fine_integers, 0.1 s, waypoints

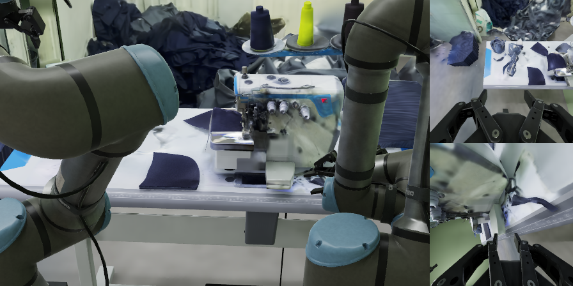R 399 -309 57, 48 72 -51, -31 -40 -86, 42. L 375 367 410, 48 -2 -88, -1 -100 1, 87. Camera -727 -128 801, 87 5 -49, 6 -100 0
39926,-30945,5660,-20196,6507,-3270,4211,37531,36660,40958,30298,-72,7716,8711

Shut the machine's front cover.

40424,-29315,4819,-20170,6710,-3079,4194,37532,36661,40959,30298,-72,7716,8716
